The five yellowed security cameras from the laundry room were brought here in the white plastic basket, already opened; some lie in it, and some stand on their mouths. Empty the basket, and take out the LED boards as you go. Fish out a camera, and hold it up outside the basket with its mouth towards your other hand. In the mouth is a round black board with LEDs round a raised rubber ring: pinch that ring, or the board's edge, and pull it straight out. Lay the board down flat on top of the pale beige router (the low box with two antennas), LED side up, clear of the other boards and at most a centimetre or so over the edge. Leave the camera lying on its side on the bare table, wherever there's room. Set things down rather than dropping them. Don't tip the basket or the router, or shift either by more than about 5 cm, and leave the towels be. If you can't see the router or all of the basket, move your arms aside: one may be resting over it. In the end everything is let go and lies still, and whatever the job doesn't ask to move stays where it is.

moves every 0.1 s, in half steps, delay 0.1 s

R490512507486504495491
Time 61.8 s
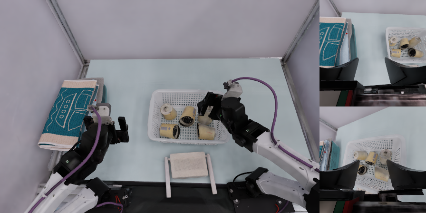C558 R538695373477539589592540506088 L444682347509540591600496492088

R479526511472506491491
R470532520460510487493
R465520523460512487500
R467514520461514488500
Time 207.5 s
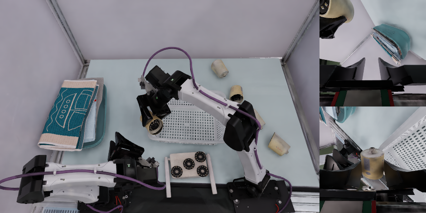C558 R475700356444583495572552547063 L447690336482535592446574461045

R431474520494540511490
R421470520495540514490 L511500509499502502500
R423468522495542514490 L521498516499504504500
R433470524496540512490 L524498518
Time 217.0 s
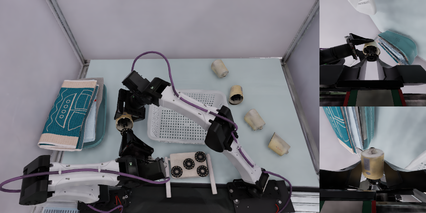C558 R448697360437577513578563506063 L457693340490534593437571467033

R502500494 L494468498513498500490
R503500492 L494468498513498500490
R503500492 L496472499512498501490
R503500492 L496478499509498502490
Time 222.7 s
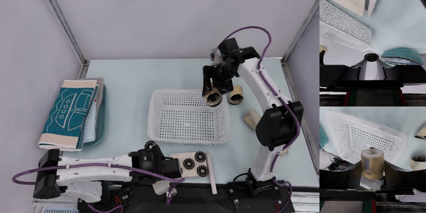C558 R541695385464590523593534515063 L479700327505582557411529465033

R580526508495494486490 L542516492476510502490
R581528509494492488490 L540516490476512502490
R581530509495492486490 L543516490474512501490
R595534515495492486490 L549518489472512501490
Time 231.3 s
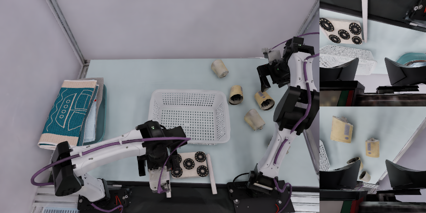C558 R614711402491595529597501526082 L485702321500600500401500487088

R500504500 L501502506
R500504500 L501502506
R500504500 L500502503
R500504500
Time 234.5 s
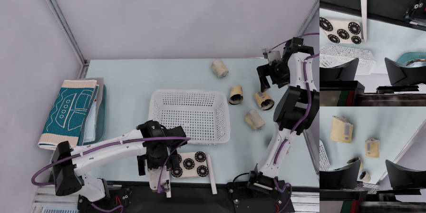C558 R614711402491595529597502526082 L484703321500600500401500487088

hold
hold
hold
hold
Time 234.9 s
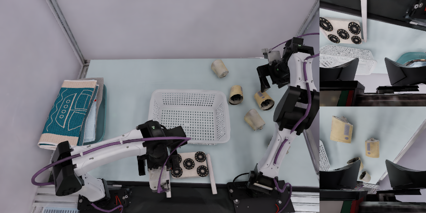C558 R614711402491595529597502526082 L484703321500600500401500487088

done
